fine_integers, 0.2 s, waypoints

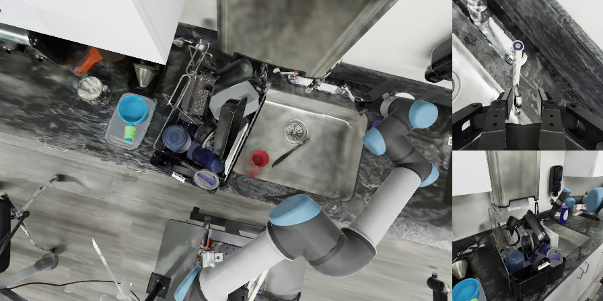R 887 -316 100, 41 20 -89, 72 -67 18, 31. Camera 455 127 1048, 11 2 -99, 25 -97 0
88730,-31595,9983,-27681,-12736,-7310,3059

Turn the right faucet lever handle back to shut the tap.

88691,-31855,9392,-27586,-12800,-7240,3057
